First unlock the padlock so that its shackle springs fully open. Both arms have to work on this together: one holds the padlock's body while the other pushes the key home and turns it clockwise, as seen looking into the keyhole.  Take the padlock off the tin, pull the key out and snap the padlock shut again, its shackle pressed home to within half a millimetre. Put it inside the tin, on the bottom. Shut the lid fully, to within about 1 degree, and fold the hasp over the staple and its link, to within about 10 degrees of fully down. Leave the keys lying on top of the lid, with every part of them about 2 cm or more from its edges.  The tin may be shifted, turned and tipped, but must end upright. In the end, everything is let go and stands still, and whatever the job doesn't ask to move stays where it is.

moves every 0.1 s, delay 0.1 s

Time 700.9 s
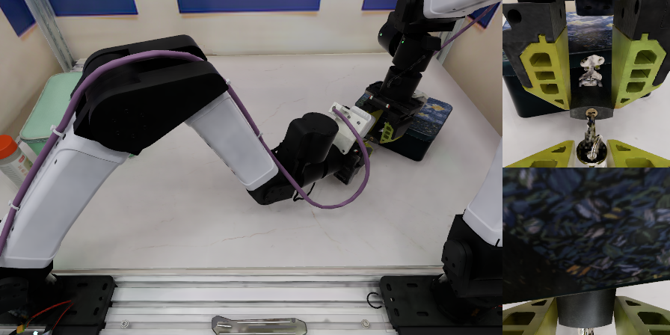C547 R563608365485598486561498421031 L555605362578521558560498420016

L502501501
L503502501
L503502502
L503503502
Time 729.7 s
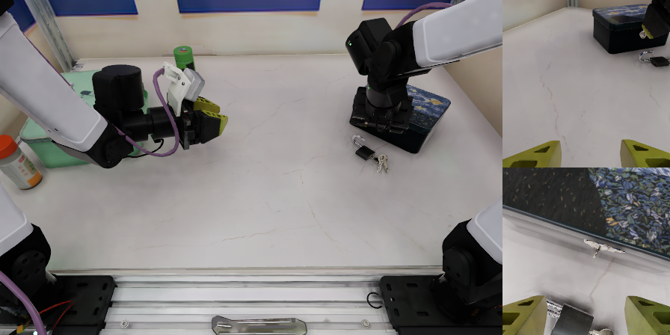C547 R567607371527588538592487464044 L485592372586522546548497412032

R485495487477455504500
R484496488477454504500
R485501487476454504500
R487509484474454504500
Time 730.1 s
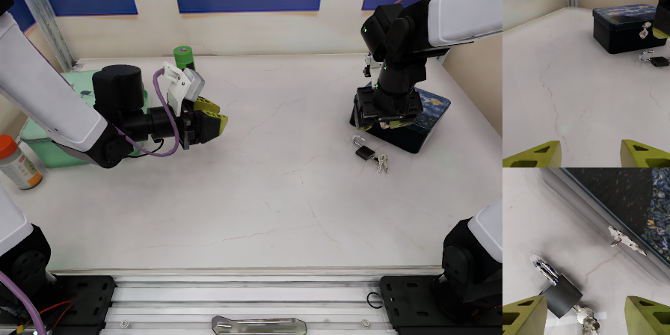C547 R565604371514595529599484504044 L485592372586522546548498412032

R488513482473454504500
R489513482474454504500
R490513483474454505500
R491509484481466506500
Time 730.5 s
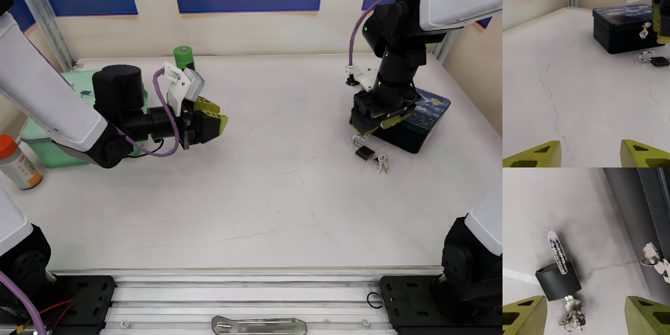C547 R564608371508599510588488546044 L485592372586522546548498412032

R492505484486478506500
R493501484491488506500
R492499488494493506500
R493500490495495506500
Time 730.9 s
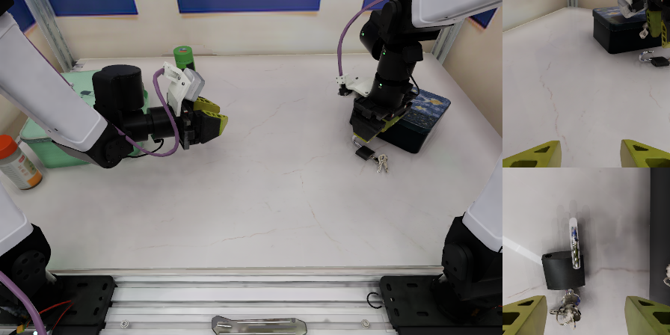C547 R564609369507600503580493560044 L485592372586522546548498412032

R492500491495496506500
R494500493496498505500
R496500496498499504500
R498500498
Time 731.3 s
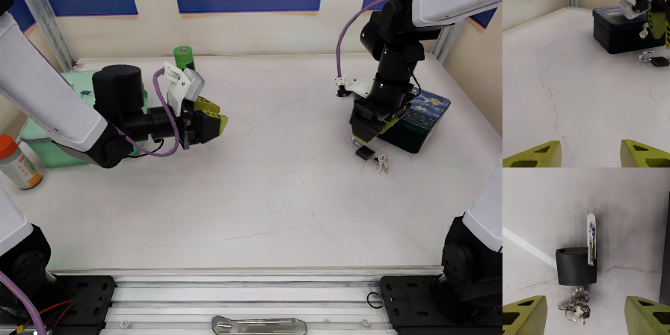C547 R563609367502600500578498563044 L485592372586522546548498412032

R499500499
hold
hold
hold
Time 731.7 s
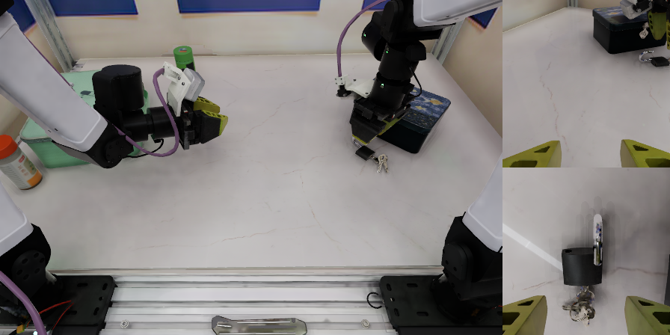C547 R562609367501600499578500563044 L485592372586522546548498412032

hold
R500503499
R500506499
R500508499
R499511499
R499514499
R499514500
R498515502
R498515503
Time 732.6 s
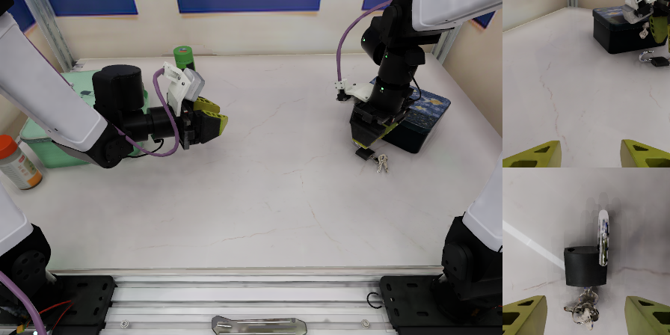C547 R562611366501600498578501563044 L485592372586522546548498412032

R498514503
R498514503
R498515503
R498514503
